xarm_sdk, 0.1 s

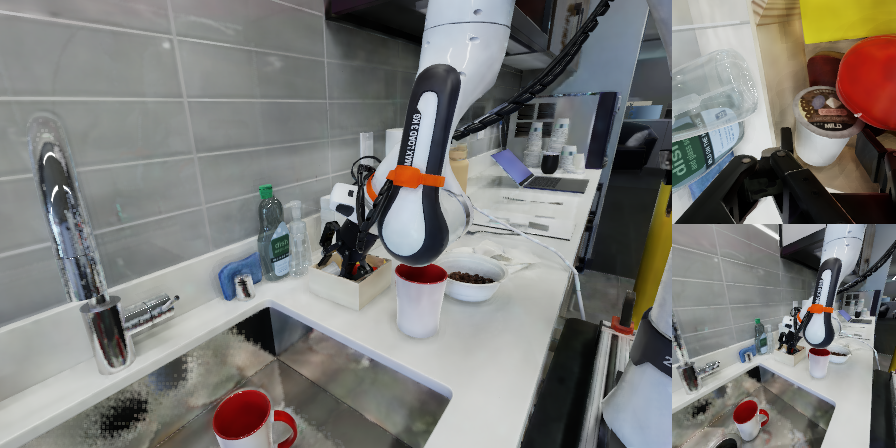R 544 -9 48, 59 7 -81, -81 10 -58, 50. Camera 100 446 372, 64 -70 -32, -74 -67 -4
arm.set_servo_cartesian([544.2, -8.8, 48.4, -144.3, 6.8, -92.4])
arm.set_gripper_position(483)

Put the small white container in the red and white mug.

arm.set_servo_cartesian([544.2, -11.6, 48.2, -144.3, 6.9, -92.5])
arm.set_gripper_position(486)
